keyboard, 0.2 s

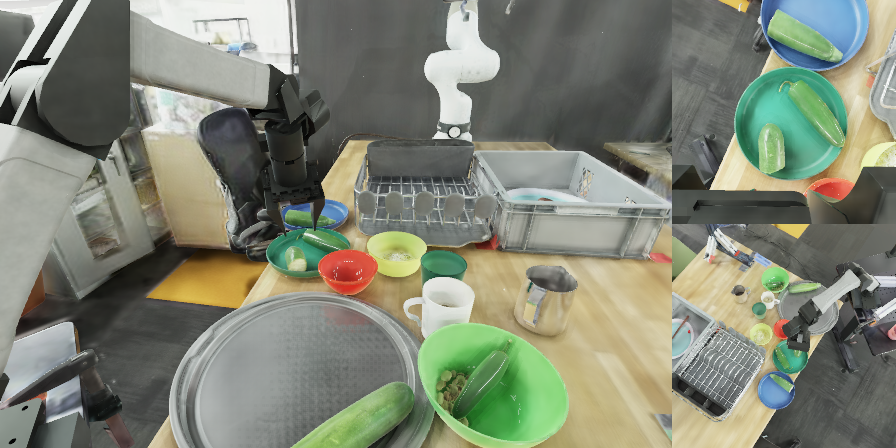R -82 292 558, -3 93 37, 98 -5 20, 52. Camera 405, -2 46 89, 100 5 0

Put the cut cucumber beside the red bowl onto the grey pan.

> r1 x1
